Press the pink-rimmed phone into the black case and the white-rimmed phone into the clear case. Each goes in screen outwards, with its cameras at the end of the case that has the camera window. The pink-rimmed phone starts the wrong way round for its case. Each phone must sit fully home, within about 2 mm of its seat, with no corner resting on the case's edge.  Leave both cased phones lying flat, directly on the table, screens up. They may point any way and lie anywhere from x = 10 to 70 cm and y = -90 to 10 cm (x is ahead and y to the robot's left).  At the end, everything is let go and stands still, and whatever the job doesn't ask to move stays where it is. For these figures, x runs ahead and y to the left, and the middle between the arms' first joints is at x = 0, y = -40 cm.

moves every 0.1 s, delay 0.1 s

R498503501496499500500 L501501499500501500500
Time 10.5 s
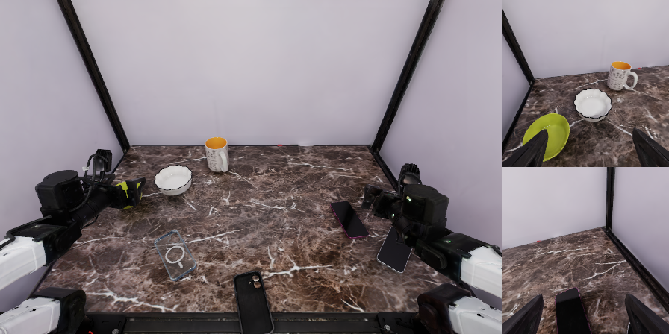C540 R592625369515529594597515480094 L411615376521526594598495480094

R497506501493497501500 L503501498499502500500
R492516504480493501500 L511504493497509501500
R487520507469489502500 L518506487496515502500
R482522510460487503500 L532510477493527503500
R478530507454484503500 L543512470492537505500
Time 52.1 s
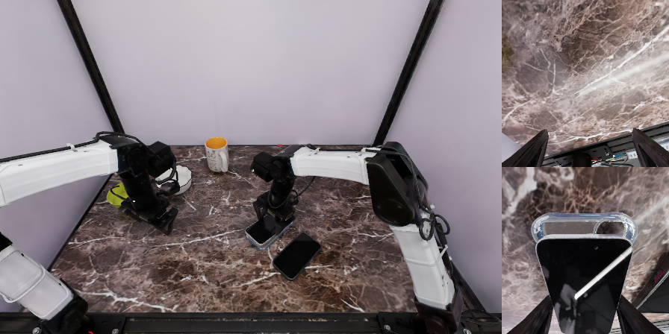C540 R511658361483598488569504427072 L433638351499600498590500457093

R506500505
R506499506
R506498507
R506498507
R505498505
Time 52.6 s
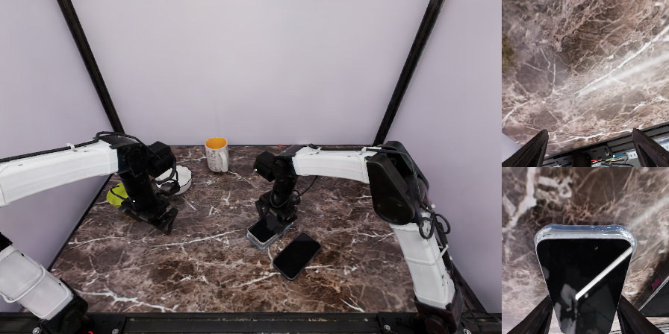C540 R513658363483598488568503427072 L433638351499600498590500457093

R503498503
R502498502
R502498502
R502498502
R502498502
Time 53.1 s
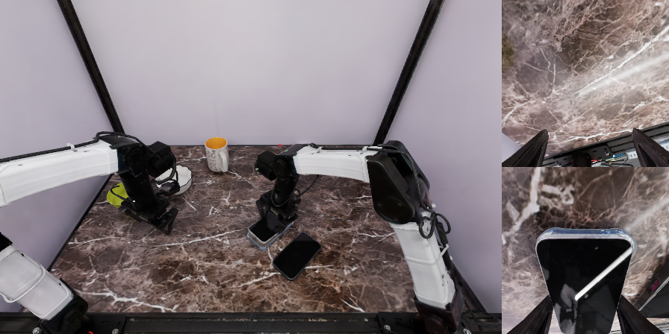C540 R514658364482598488568504427072 L433638351499600498590500457093

R502498501
R501498501
R501498500
R501498500
R501498500
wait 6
R501500501
R502502502
R502503502
R502504501
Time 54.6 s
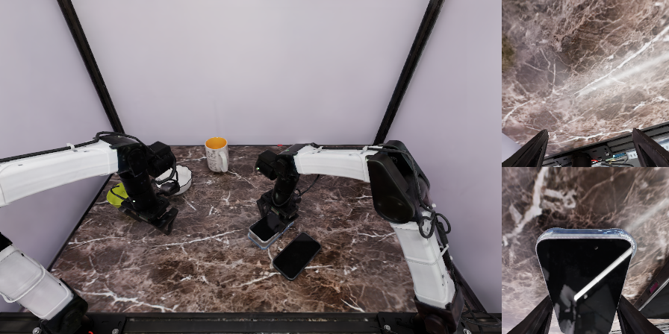C540 R514658364482598488569504428072 L433638351499600498590500457093

R501503501500500500514
R499502501501500500514
R499502501501500500513
R498501500
R498501500
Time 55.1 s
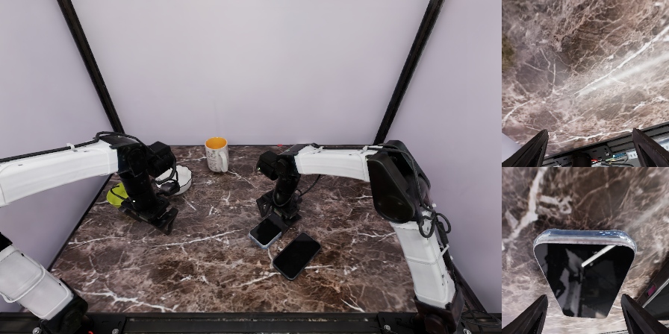C540 R515659364482598488569503427085 L433638351499600498590500457093

R498501500
R498500500
R499498501
R499491500
R499485501
R497482498500499495500
R495480497500499490500
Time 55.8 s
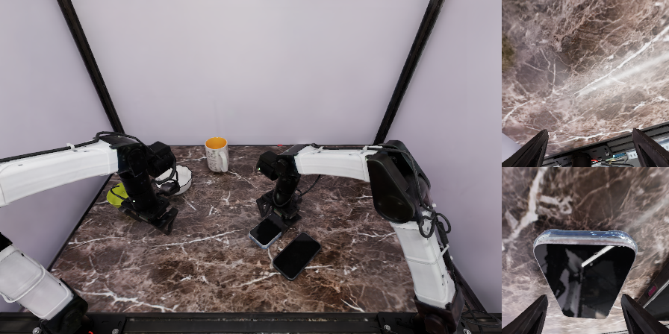C540 R515659364482598488569503427085 L433638351499600498590500457093

R495483498501499490500
R499497494498499491500
R506512491495501491500
R508515493495502492500
R505512496497502494500
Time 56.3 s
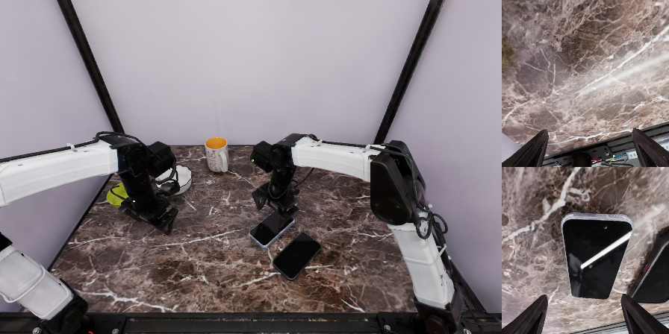C540 R513651365486599490571503429085 L433638351499600498590500457093

R503511498498502495461
R502511499498502496461
R501512499498501497466
R500510499499501499491
R500512499500500500495
